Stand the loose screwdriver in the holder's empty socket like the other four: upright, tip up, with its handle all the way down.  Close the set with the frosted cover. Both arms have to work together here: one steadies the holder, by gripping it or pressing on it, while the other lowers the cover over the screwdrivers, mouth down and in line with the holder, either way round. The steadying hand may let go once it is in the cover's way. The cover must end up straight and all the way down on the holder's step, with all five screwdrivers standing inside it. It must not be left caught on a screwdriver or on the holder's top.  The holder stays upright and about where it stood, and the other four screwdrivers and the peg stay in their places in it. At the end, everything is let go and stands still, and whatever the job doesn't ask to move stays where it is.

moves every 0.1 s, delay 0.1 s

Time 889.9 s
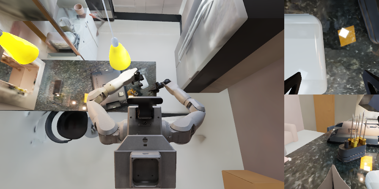C573 R518829363410501457457500590000e618786300 L489834389503600493410500456089e403775324

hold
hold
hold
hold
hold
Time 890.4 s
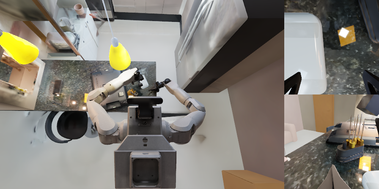C573 R518828363409501458458500591000e619785300 L489834389503600493410500456089e404775324

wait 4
R507500491 L510496494501499503500
R515500482 L519492489502498506500
R521500476 L530492489502502501500
R523504474 L539495490501506495500e511493513
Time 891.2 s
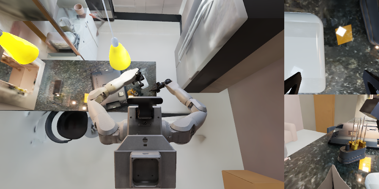C573 R522827359410501457457498590000e622784297 L494832387500600495412497453089e405775326

R514503483 L522499495500504496500e503488512
R511501486 L515498496500502499500
R510500486 L513496499500500499500
R509498485 L517500495
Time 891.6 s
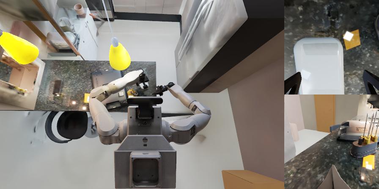C573 R527828352410501457457499590000e628781292 L502832385504600495410501457089e409773329

R509500491 L514501494e504492509
R504501496 L511502494e502490510
Re503495504 L508499497
R498499499e502495505 L507497500500499500500
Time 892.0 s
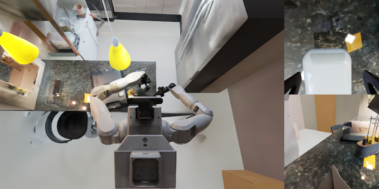C573 R529828350409500458458500591000e631780290 L507833382504600494409501458089e411772332

L507500497
R501497504 L508502495e504493507
L508502494499500501500e504491509
L507500497
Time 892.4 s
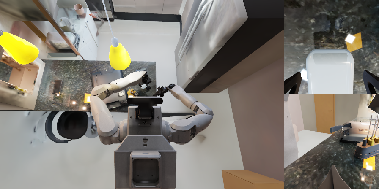C573 R529828350409500458458500591000e631779291 L509834380503600493410500457089e412771333

L506498500
L504498499
Le500496503
Le499496503
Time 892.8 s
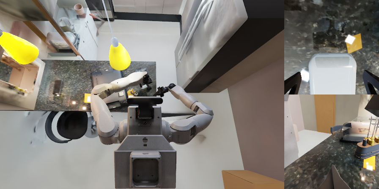C573 R529828350409500458458500591000e631779291 L510833380503600493410500457089e413769335

hold
hold
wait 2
L499507499
L498514499
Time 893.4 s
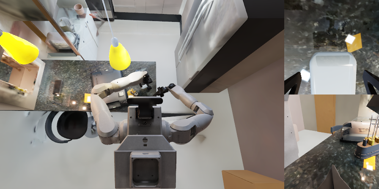C573 R529828350409500458458500591000e631779291 L510833381503600494410500457089e413769335

L497518499
L498520497
L499513498
L500511499e501498502
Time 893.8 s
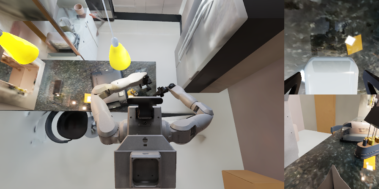C573 R529828350409500458458500591000e631779291 L509839380503600493410499456089e413770334

L501511500e501497503
L500510501
L501505502
L501504502
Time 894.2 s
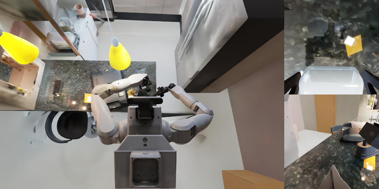C573 R529828350409500458458500591000e631779291 L509844380502600493410499456089e413770334

L501506500
L501507500
L501506500
L501506499
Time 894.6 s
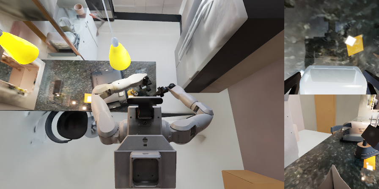C573 R529828350409500458458500591000e631779291 L510845381503600493410500456089e414770334

L501505499500501500460
L501504499500501500460
L501503499500501500460
L500503499500500500460
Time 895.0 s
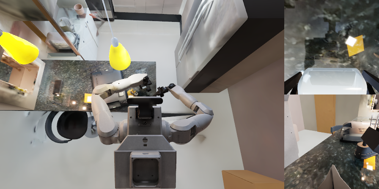C573 R529828350409500458458500591000e631779291 L510845381503600493410500456086e414771334

L500503499500500500460
L500503499
L500503499
L500502499
L500502499
L499502499
L499502499
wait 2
L498487502500498497490
L497472504499497494490
L495468505499497494490
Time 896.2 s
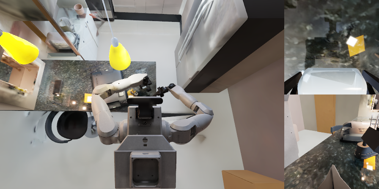C573 R529828350409500458458500591000e631779291 L511844380507599492410503456086e412770333

L492464508499493490490
L492461508499490486490
L488461505499489484490
L483465502498489485490
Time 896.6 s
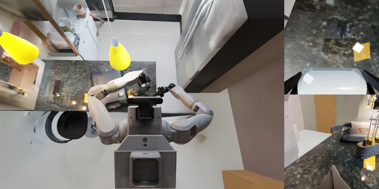C573 R529828350409500458458500591000e631779291 L509829383526596494418518445086e403768329

L483465498497489484490
Re502496504 L484465497497489484490
Re502495505 L483462498497488485490
R501499502 L482461498497488485490
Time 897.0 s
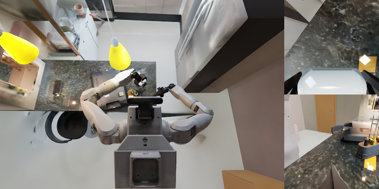C573 R529829348410501457457501590000e631778292 L503817382548588495434532432086e391768321

R500498503 L488475498498494491490e482501482
L487477496498494492490e483501480
L489470494497491488490
L493475492498493490490
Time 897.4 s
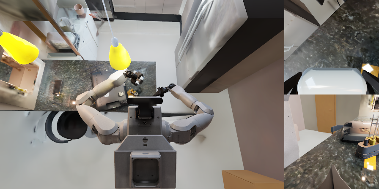C573 R529828349410501457457500590000e631778292 L500806381562578499448540424086e383767313

L483476497498492492490
L484468498498490488490
L491473495498493490490
L486478493498493492490
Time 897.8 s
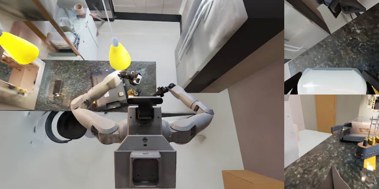C573 R529828349410501457457500590000e631778292 L495796380573569505464544418086e375766304

L486472494497490489490
Re502495504 L486466489496488485490
Re502495504 L482468491496488487490
L483473491496488487490
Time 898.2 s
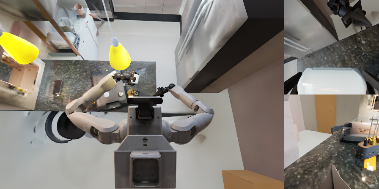C573 R529829348410500457457501590000e632777293 L490786378582555515486544411086e368763295

L486474489496488486490e482493468
L488476488496488486490e484493468
R500502498 L489478487496488485490
L490483486495489485490
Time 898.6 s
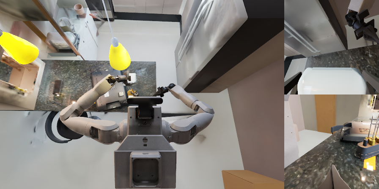C573 R529828349409501458458500591000e632777293 L485777376588539529512540409086e361760283

L489484488496489486490
R491500506 L491483490496489486490
R482499514 L494484488496489486490
R475498519 L495486489497489486490
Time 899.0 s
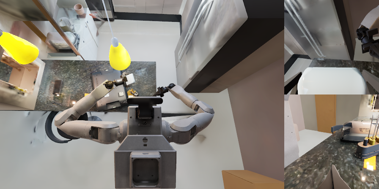C573 R528828352409501458458500591000e630778295 L481772374587523544536530412086e357756273

R470496519 L496487488497490485490
R471498518 L497489489496490485490
R473499518 L497490490496489485490
R474500517 L499491490497489485490
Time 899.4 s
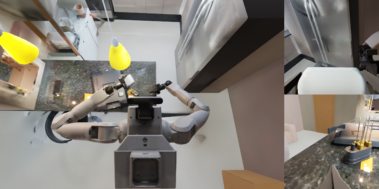C573 R518827359409500458458499591000e623781301 L478769371581508558557516419086e355754266

R473499517 L500491490497490485490e504511483
R472499517500499500500 L501493491497490484490e507517483
R473498517 L502494492497489483490
R482498510 L504497492497495489490
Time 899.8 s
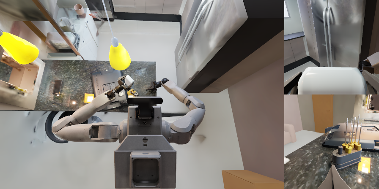C573 R509827366409500458458500591000e616783307 L476768369570495572572501430086e356758260

R484499509 L505497493498496492490
R485501508 L504495496499495492490
R486502509 L504493496500495491490
R486500506 L506495495500497492490
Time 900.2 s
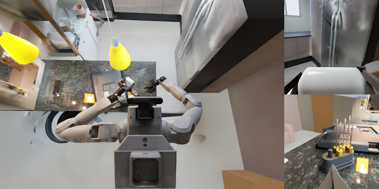C573 R504827370409500458458500591000e611784310 L477769367563491577576490436086e359763256

R491499503 L504498497501499496490
R496500501 L503498499
R498501499 L502499501
R498501499 L502500501
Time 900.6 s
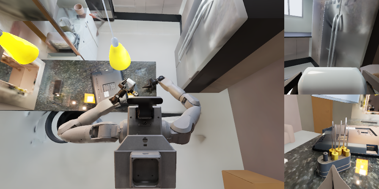C573 R502826370409500458458499591000e609785312 L478772366562489578577487438086e361766255

R499501499 L501500501
L502498500
L502496500
L502493500
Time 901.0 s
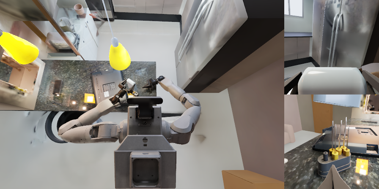C573 R502826370409500458458499591000e609785312 L477774367561489578577487438086e361767254

L502492500
L502492501
L501494501
L501496500
